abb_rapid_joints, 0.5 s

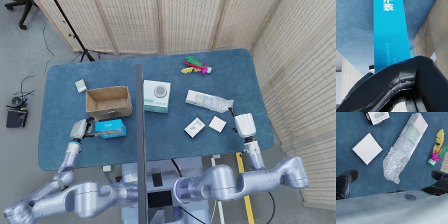R joints 0 -63 1 -95 -98 96 -10, 306 -381 231, 50 25 -83, 81 23 55, 99, tips -1 79 128, -6 167 129, -18 82 83, -34 84 72, -50 83 64. L joints 8 -70 -37 -105 -91 -38 171, 339 309 150, 17 -78 -60, 99 16 7, 45, tips -1 94 118, 18 134 141, 23 81 92, 35 84 69, 52 85 62. Camera 0 -44 1230, 35 -2 -94, -8 -100 -1
T_ROB_R: MoveAbsJ [0.2,-62.8,0.9,-95.4,-97.6,95.8,-9.7], vmax, fine, tool0;
T_ROB_R: g_MoveTo 99.0;
T_ROB_R: Set_thumb [-0.5,79.4,128.3];
T_ROB_R: Set_index [-6.5,167.1,129.1];
T_ROB_R: Set_middle [-17.7,82.1,82.7];
T_ROB_R: Set_ring [-33.6,84.0,72.2];
T_ROB_R: Set_little [-50.3,82.8,63.8];
T_ROB_L: MoveAbsJ [7.9,-69.7,-37.1,-104.6,-90.9,-38.3,170.5], vmax, fine, tool0;
T_ROB_L: g_MoveTo 45.1;
T_ROB_L: Set_thumb [-0.7,94.2,117.7];
T_ROB_L: Set_index [17.5,134.3,141.3];
T_ROB_L: Set_middle [22.9,80.7,91.6];
T_ROB_L: Set_ring [35.0,84.4,68.6];
T_ROB_L: Set_little [52.3,85.4,61.6];

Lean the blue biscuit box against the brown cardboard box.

T_ROB_L: MoveAbsJ [7.9,-69.7,-36.9,-104.2,-90.8,-38.3,170.6], vmax, fine, tool0;
T_ROB_L: g_MoveTo 61.9;
T_ROB_L: Set_thumb [-0.5,92.4,119.6];
T_ROB_L: Set_index [17.1,139.4,141.7];
